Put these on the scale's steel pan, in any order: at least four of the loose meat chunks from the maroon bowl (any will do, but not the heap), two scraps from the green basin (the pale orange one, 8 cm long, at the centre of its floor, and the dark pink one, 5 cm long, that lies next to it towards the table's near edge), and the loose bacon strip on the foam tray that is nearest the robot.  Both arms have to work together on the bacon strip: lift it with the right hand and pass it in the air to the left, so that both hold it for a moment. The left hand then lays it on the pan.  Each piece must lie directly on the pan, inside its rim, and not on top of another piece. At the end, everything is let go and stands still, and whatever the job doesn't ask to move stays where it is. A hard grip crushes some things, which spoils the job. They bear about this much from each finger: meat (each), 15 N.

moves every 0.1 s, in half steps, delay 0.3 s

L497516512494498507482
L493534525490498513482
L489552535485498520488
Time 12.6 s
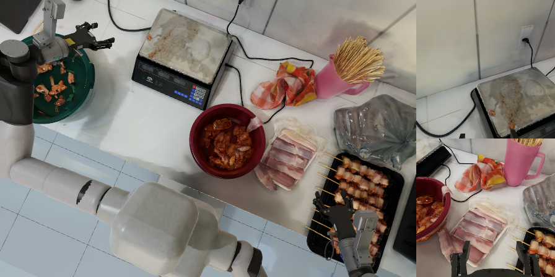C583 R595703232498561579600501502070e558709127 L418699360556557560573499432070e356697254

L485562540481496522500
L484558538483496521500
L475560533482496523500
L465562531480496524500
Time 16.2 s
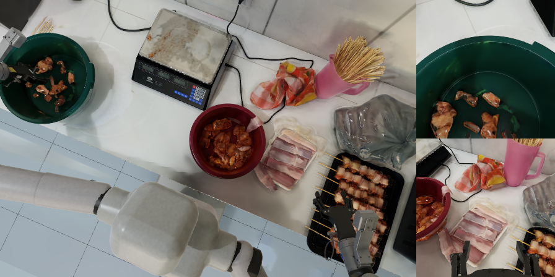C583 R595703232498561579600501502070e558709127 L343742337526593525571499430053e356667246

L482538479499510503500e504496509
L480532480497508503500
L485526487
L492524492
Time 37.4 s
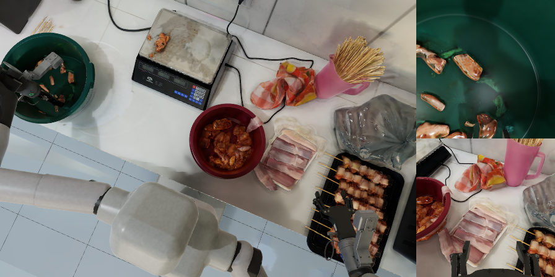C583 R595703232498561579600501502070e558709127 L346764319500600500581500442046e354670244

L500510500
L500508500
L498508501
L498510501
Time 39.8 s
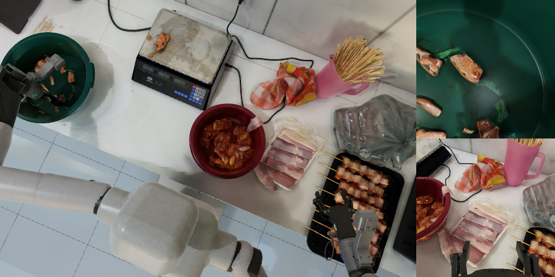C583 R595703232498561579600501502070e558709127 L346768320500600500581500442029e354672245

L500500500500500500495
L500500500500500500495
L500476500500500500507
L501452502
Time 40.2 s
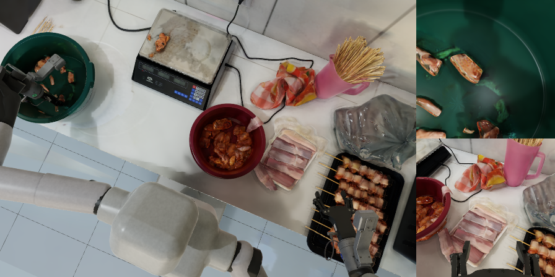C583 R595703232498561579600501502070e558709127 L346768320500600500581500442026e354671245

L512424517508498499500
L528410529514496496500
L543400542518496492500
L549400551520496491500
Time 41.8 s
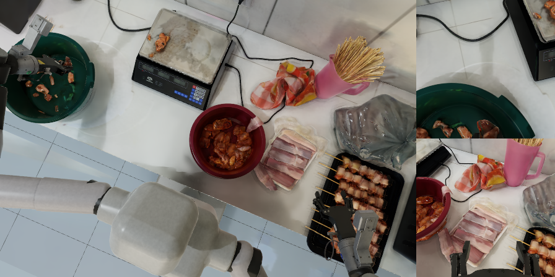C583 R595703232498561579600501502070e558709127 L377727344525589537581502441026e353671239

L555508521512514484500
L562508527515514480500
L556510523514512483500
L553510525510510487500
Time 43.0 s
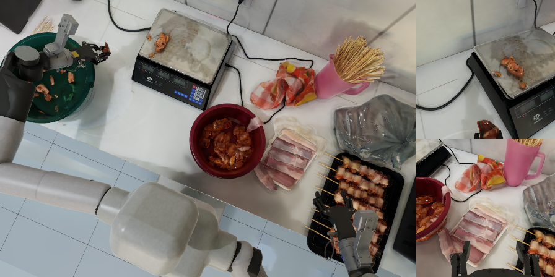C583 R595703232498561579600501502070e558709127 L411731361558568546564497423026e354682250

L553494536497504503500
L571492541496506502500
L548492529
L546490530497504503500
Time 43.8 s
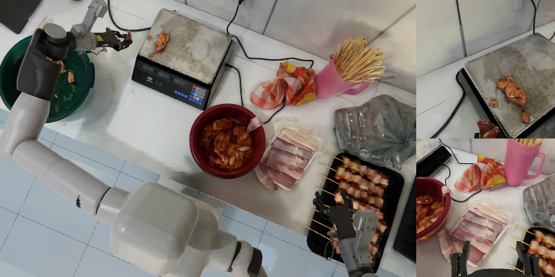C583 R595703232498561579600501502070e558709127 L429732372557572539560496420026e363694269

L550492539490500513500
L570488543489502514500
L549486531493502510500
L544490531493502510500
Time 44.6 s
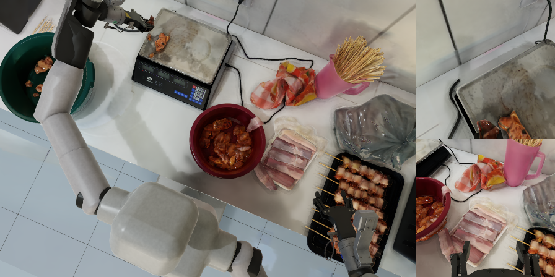C583 R595703232498561579600501502070e558709127 L449730386545584528559495420026e389691292

L527536527493498510500
L527532516494500507500
L512528508
L497534503
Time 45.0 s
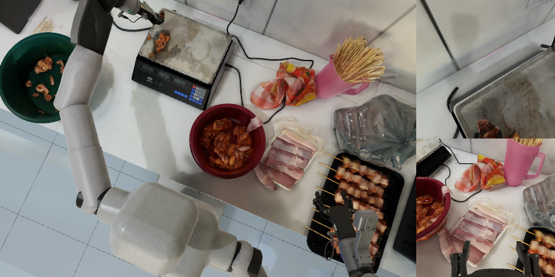C583 R595703232498561579600501502070e558709127 L458734392538590523560495420026e407686299

L497528499e491502500
L499510498500500500514e493494499
L491500504502500504512
L496498502501500502508
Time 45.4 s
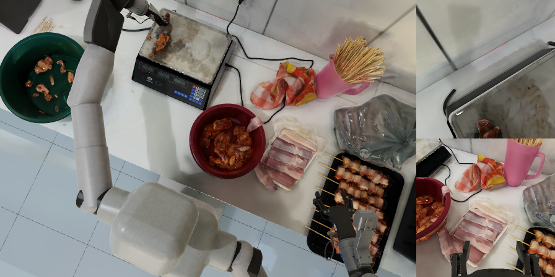C583 R595703232498561579600501502070e558709127 L460739393538590522560494420026e414686301

hold
hold
hold
L498466501500500500525
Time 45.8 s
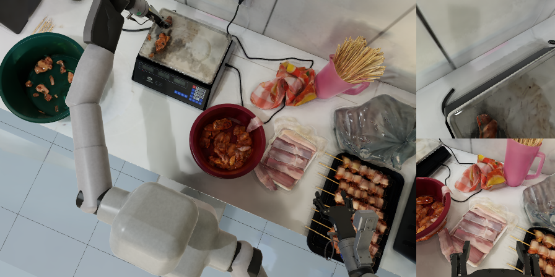C583 R595703232498561579600501502070e558709127 L460740393537590522560495420036e413686301

L498436501500500500525
L502446504502500499516
L502480504
hold
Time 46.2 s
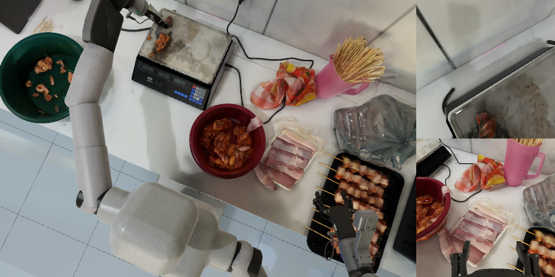C583 R595703232498561579600501502070e558709127 L460736393537591521559495420051e414684301

hold
hold
hold
R499510503497498499500e500498500
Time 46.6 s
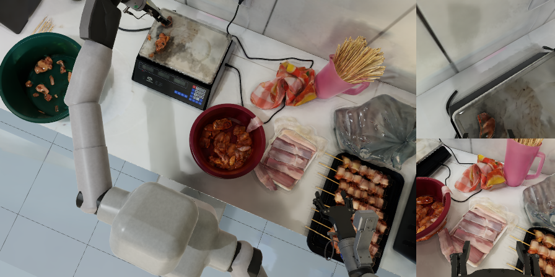C583 R595703232498561579600501502070e558709127 L460731393537590522559495420060e415681300

R496540511494494496500e498496496
R490580522486486493500e496490495
R476616526482478493500e495486493
R456638528482470495500e494482492
R432648524483466497500e491480489
R413648517487464499500e491478489
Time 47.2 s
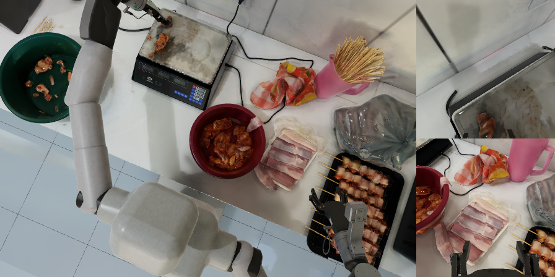C583 R593716235495567574599495511070e558708126 L460731393537590522559495420060e415681300

R395634510493464503500e491478489
R387614502497468508500e489480490
R391588496500472511500e492482492
R410562494502478510500e495486493
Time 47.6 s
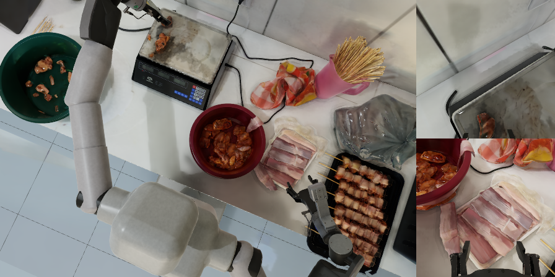C583 R578743240480572566593494536070e556704125 L460731393537590522559495420060e415681300

R443536495501488508500e497490497
R474516496500496504500e499496498
R493506499
R497502499
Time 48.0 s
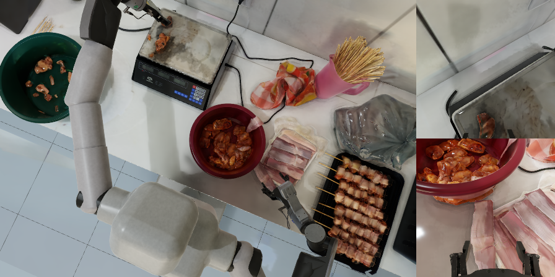C583 R562756240466570563587498549070e555701123 L460731393537590522559495420060e415681300

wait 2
R499504498500500500495
R499506498500500500495
R500506500500500500495e487532501
R500506500500500500495e484540503
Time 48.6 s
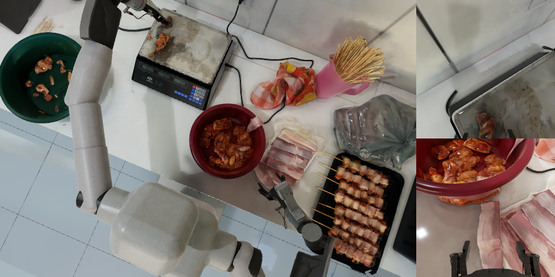C583 R560757240465569563587499550069e555702123 L460731393537590522559495420060e415681300

R501500506503502501495
R502502504502502499495
R503506501500500500495
R500506500500500500495e493522503
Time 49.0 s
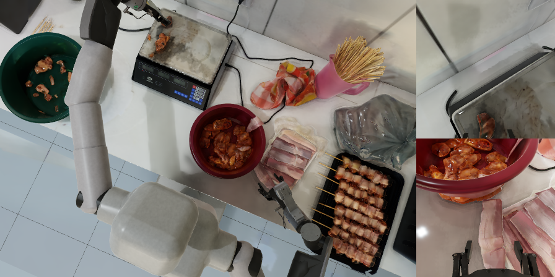C583 R560758239465570563587499550063e553705123 L460731393537590522559495420060e415681300

R501506502500500500495e490524502
R500502504
R501504502
R500506500
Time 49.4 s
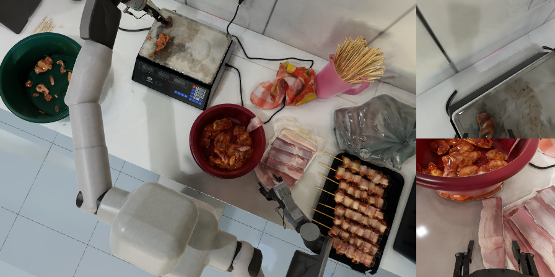C583 R560760239465570563587499550056e552707124 L460731393537590522559495420060e415681300

R501506502
R503506501
R503504501e492512501
R503504501e492512501
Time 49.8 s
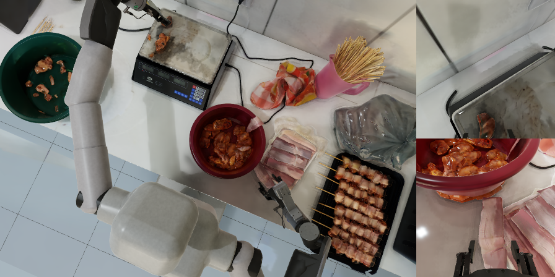C583 R559761239465570563587499550054e552709124 L460731393537590522559495420060e415681300

R501504502
R501506502
R500504500
R500500500
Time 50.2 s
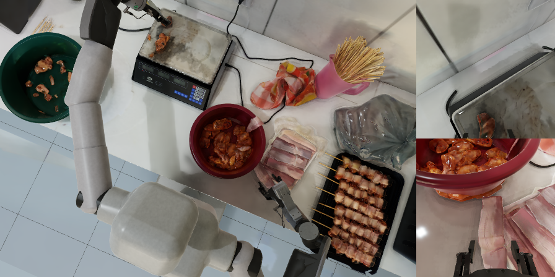C583 R560762239465570563587499550054e551710124 L460731393537590522559495420060e415681300

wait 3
R500500500500500500495
R500498500500500500495
R500498500500500500495
R500500500500500500495
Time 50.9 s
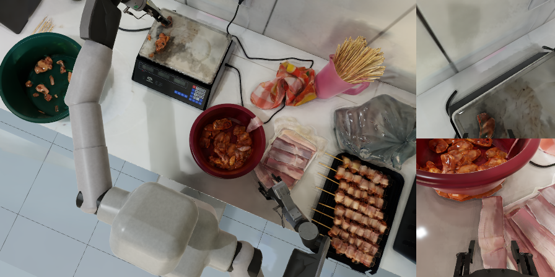C583 R560762239465569563587499550054e551710124 L460731393537590522559495420060e415681300

R500500500500500500495
R500500500500500500495
R500500500500500500495
R500500500500500500495
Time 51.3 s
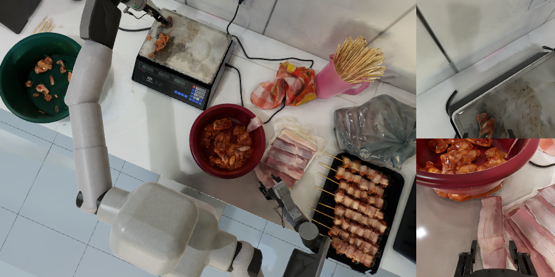C583 R560762239465569563587498550047e551710124 L460731393537590522559495420060e415681300

R500500500500500500495
R500500500500500500495
R500500500500500500495
R500500500500500500495
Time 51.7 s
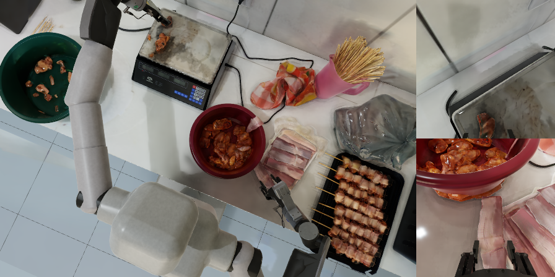C583 R560762239465569563587498550041e551710124 L460731393537590522559495420060e415681300

R500500500500500500495
R500500500500500500495
R500500500500500500495
R509486491500500500495
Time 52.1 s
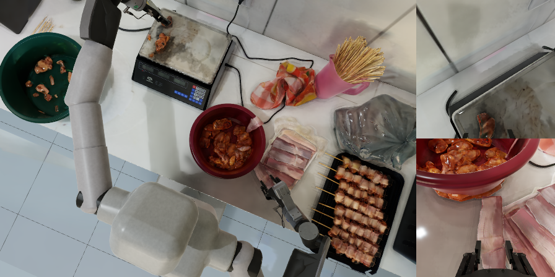C583 R560762239465569563587498550036e551710124 L460731393537590522559495420060e415681300

R519472483500500500507
R540444476500496500500
R553426472497492499500
R553406487500488496500
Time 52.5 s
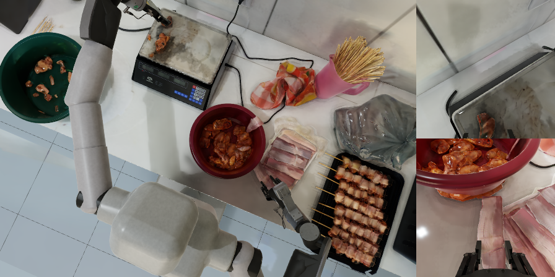C583 R560760238464569563586499550035e551710124 L460731393537590522559495420060e415681300

R540392502501484497500e563454518
R514390531503482497500e577450531
R493402549500482496500
R470410566501482497500
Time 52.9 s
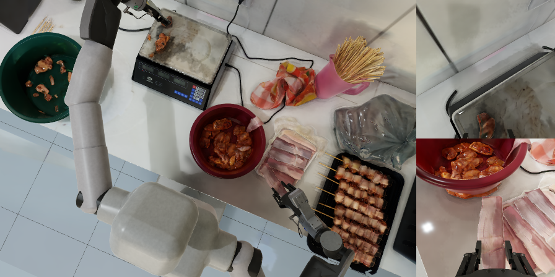C583 R569741234458569559582500558035e558707127 L460731393537590522559495420060e415681300

R466414576501484497500
R460418581501484497500
R457420585504484498500
R456424583504484498500
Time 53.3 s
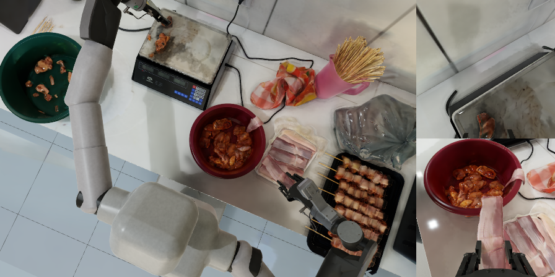C583 R565725244453570554576501565035e572700135 L460731393537590522559495420060e415681300

R459428580501486497500
R469444562501490497500
R476458545502492499500
R489478525
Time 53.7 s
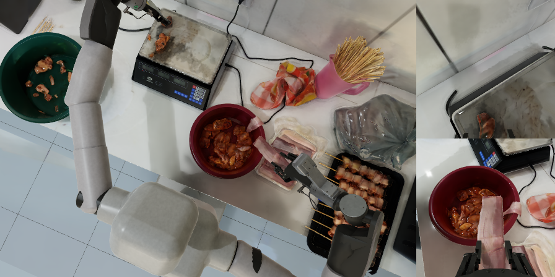C583 R556709261447570548568501573035e587693153 L460731393537590522559495420060e415681300

R496490511
R499496503
R499496503
R499496503
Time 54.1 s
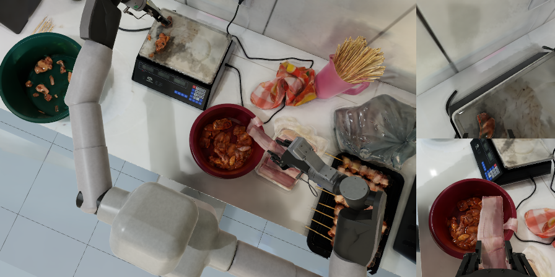C583 R553704267446570547566501575035e592688162 L460731393537590522559495420060e415681300

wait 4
L515492495502504499500e497498499
L559472485507518495500e500490500
L615442464512536488500e504480498
L664416436517552484500e507468497
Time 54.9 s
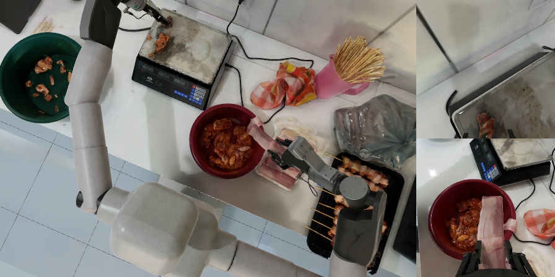C583 R553704267446570547566500575035e592688162 L460731393537590522559495420060e415681300

L696402395521566482500e511458495
L710402352520574480500e512452492
L703410307515580480500e513448490
L679426272512582482500e514446487
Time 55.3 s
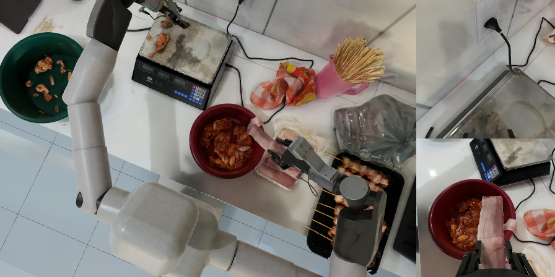C583 R553704267446570547566500575035e592688162 L491717380554583515528499404060e416675300

L642444249506578484500e511444484
L602464242499572487500e510446483
L566480254493564490500e510450483
L535492279490554493500e507456482
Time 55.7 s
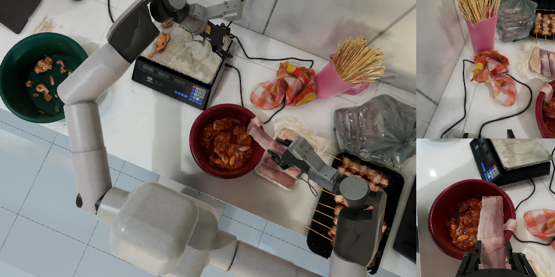C583 R553704267446570547566500575035e592688162 L528701336567573485473505404060e419666298

L511500318489542496500e506462484
L499504365490530498500e503470488
L494504422494518501500e502482490
L495504469498506501500e500492496
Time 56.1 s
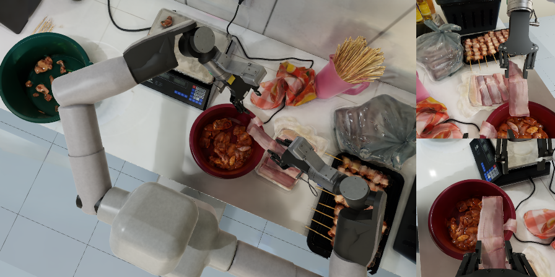C583 R553704267446570547566500575035e592688162 L538698291560565454438502421060e420658295

L499500492
hold
hold
hold
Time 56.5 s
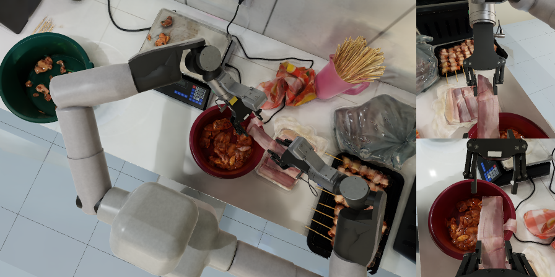C583 R553704267446570547566500575035e592688162 L537699281557564448433500426060e421655293

L509508491
L515518485
L515522480
L509514485
L509510490
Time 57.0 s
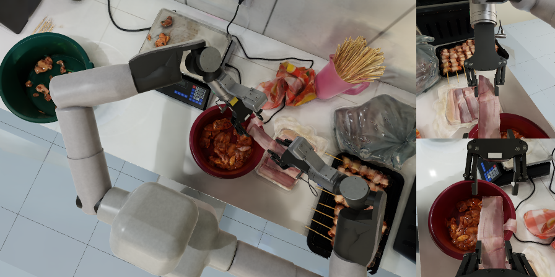C583 R553704267446570547566500575035e592688162 L538699281557564449433500426060e421655293

L509510490
L510512487
L508512488
L508510488
